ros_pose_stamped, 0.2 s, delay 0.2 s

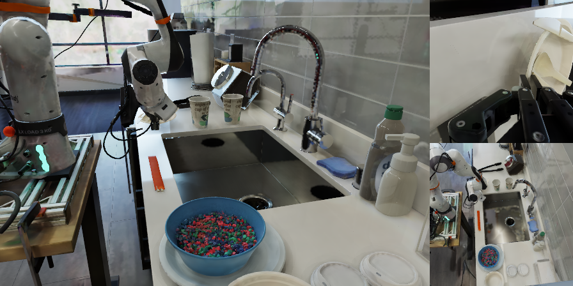R 311 249 39, 7 74 -67, 5 67 74, 8. Camera 277 -892 403, 21 91 -37, 97 -22 0
pose: {position: {x: 0.3114, y: 0.2494, z: 0.0392}, orientation: {x: 0.039, y: 0.913, z: 0.405, w: 0.024}}
gripper: {position: 0.0080}

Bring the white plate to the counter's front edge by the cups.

pose: {position: {x: 0.3154, y: 0.2541, z: 0.0231}, orientation: {x: 0.042, y: 0.920, z: 0.389, w: 0.017}}
gripper: {position: 0.0003}
